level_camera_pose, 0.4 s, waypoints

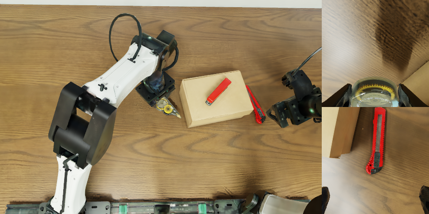R 377 642 227, -17 93 31, 89 1 45, 90. L 20 717 269, 18 97 -18, 77 -3 64, 45. Camera 786, 3 94 33, 100 -3 0
R594660307483593531589501545090 L505679317518597482577497564045

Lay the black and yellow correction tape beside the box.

R594660307483593531589501545091 L504692321517597480575500566000
